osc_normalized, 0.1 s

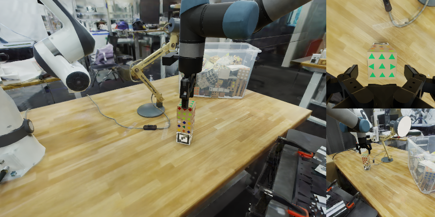R 587 27 179, 0 0 -100, 25 -97 0, 85. Camera 368 486 431, 51 -71 -49, -82 -57 -2

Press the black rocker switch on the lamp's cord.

[0.000, 0.000, 0.018, 0.000, 0.000, 0.000, -1.00]
